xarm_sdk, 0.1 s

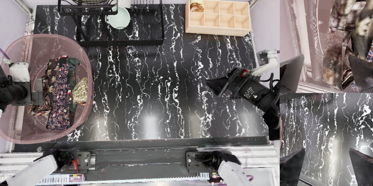R 299 -270 207, 72 42 -56, 12 -86 -49, 87. L 255 453 81, 31 25 -92, 5 -97 -24, 87. Camera 155 8 718, 19 -2 -98, 0 -100 2
right.set_servo_cartesian([298.6, -270.0, 206.6, -138.8, -41.8, -22.6])
right.set_gripper_position(850)
left.set_servo_cartesian([254.9, 453.3, 80.5, -165.1, -18.4, -1.7])
left.set_gripper_position(845)

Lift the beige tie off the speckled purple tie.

right.set_servo_cartesian([298.6, -269.9, 206.8, -138.8, -41.8, -22.6])
left.set_servo_cartesian([256.6, 447.8, 93.2, -166.5, -19.7, -1.7])
left.set_gripper_position(850)
